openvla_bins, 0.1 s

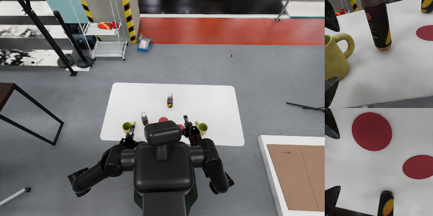R 189 116 1384, -5 -23 97, -22 -95 -23, 85. L -232 179 1355, 4 -33 94, -20 92 33, 83. Camera 1342, -2 -49 -87

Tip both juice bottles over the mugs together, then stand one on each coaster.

120 113 133 113 106 146 207 134 121 126 113 147 106 207
